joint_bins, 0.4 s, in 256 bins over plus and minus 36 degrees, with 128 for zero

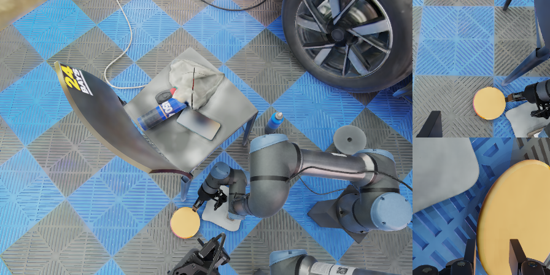R joints -47 -163 -99 16 121 -141, 468 209 62, -10 61 -79, -13 78 62, 28. L joints -44 -53 -110 -84 71 40, 370 299 756, 49 3 -87, 3 -100 -2, 88. Camera 400 207 1383, 22 -21 -95, -70 -72 0

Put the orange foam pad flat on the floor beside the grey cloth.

130 124 134 126 127 130 82 128 128 128 128 128 128 255
